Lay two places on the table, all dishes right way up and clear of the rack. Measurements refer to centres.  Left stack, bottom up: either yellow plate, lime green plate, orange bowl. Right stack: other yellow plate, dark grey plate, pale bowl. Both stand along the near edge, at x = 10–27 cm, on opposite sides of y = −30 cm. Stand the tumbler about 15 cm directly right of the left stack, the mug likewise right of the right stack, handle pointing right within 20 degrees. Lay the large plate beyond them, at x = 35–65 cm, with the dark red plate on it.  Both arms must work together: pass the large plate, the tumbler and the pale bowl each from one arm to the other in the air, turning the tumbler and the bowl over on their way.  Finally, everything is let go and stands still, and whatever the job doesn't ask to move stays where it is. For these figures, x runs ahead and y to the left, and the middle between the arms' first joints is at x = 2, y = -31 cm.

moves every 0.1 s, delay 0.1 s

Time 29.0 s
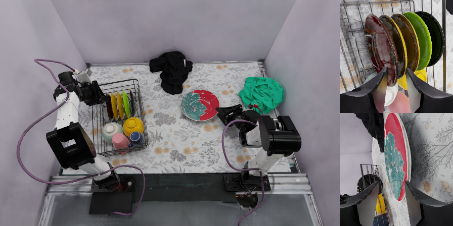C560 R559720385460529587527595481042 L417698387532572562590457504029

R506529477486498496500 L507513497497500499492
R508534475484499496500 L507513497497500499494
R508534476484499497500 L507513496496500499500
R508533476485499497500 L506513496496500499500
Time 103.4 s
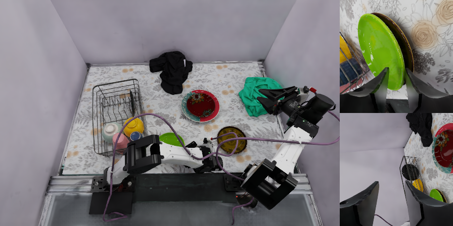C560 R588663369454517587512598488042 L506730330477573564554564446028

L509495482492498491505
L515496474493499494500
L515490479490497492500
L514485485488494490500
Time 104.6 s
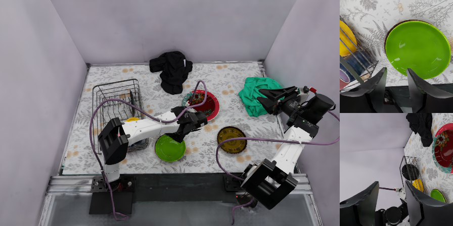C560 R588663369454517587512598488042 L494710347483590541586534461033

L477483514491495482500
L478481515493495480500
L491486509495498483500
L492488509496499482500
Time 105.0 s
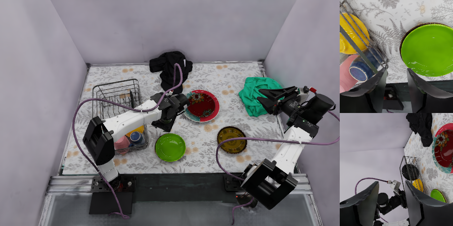C560 R588663369454517587512598488042 L482704354489593534593522470033

L492489510497499481500
L485486516498497479500
L481481522501495476500
L484480523503497475500
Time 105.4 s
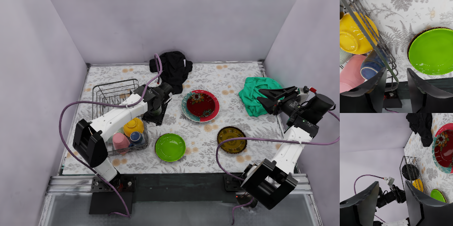C560 R588663369454517587512598488042 L474700359497595532597510478033

L488482522503498476500
L489484524505499476500
L490486527506499477500
L490485528508498477500
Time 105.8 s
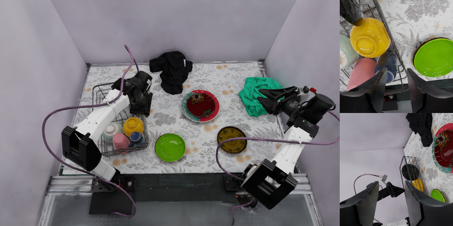C560 R588663369454517587512598488042 L463696366508594534599496489033

L489485530510498477500
L488486532512498477500
L489486532513498478500
L489488534515498479500
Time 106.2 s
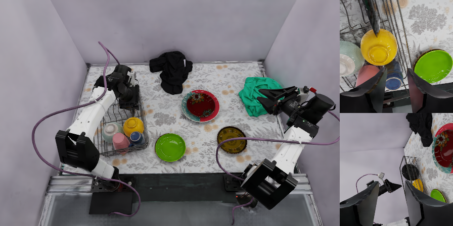C560 R588663369454517587512598488042 L452694374516591539598482500033

L492489533516500480500
L494491532516501481500
L501489526515503484500
L506491525514504486500
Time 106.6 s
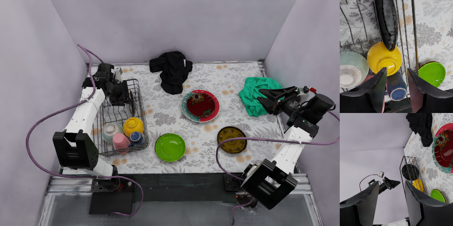C560 R588663369454517587512598488042 L444694381522585547595471508033

L510495523513505487500
L509498521512504488500
L508500520511504489500
L509500519510504490500
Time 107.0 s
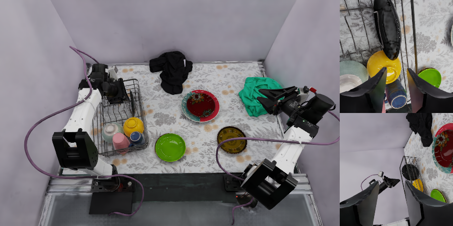C560 R588663369454517587512598488042 L442695384526582551594465508033

L510499519510504490500
L510500518509504490500
L510502517508503490500
L510502516508503491500
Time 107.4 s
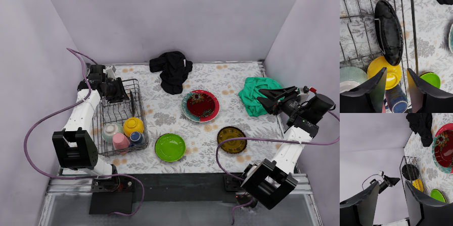C560 R588663369454517587512598488042 L441696387528579555593463507033

L511500514507504491500
L512498512507504492500
L513497511507504492500
L513496510506504492500
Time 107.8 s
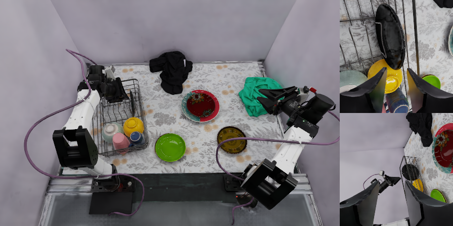C560 R588663369454517587512598488042 L441696388528578556592462507033

L513497509506504492500
L513497508506504492500
L512497508505504493500
L509495507505503495500
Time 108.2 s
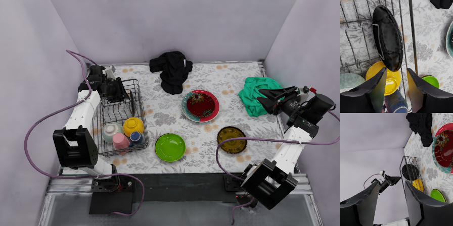C560 R588663369454517587512598488042 L443697389532576556591458505033

L506493507505502497500
L503496505503501498500
L502498502
hold
